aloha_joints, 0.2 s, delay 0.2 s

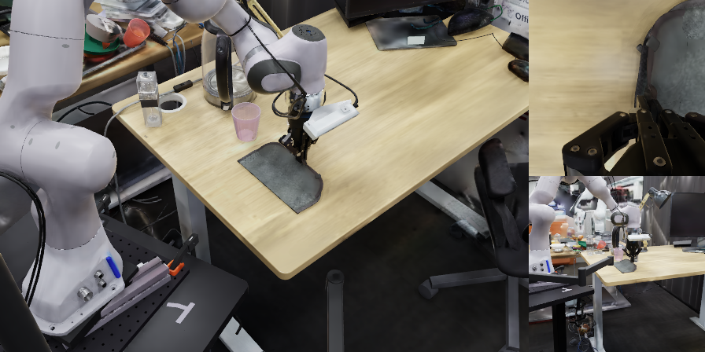R joints 12 30 -37 -123 31 144 -115, 505 -244 44, -1 0 -100, -93 37 1, 9. Camera -418 -669 976, 62 35 -70, 50 -87 0
[0.216, 0.527, -0.641, -2.153, 0.548, 2.507, -2.013, 0.10]

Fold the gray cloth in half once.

[0.167, 0.578, -0.602, -2.091, 0.593, 2.511, -2.045, 0.00]
